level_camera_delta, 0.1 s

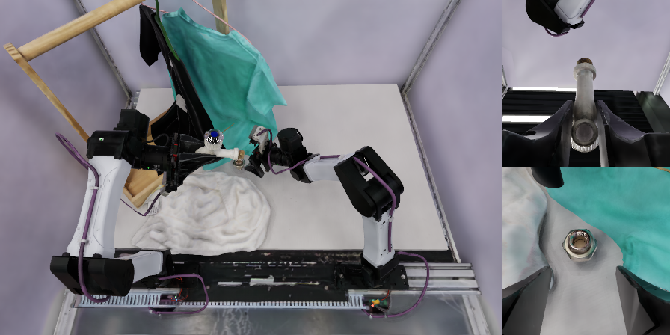R -37 892 538, -85 37 37, 39 0 92, 65. L -114 568 358, 96 27 2, -4 10 99, 23. Camera 970, -3 87 49, 100 4 0

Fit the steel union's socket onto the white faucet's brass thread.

R496499498500496502501 L500497498499500499488
